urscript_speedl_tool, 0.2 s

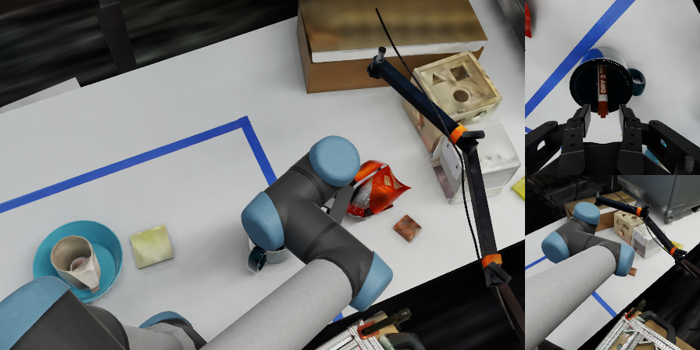R 28 1069 487, -28 95 12, -39 0 -92, 34. Camera 1235, 0 88 47, 100 0 0

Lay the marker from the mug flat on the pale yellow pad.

speedl(in_tool([0.018, -0.008, 0.049, 0.03, -0.02, 0.07]), a=5)
rq_move(153)
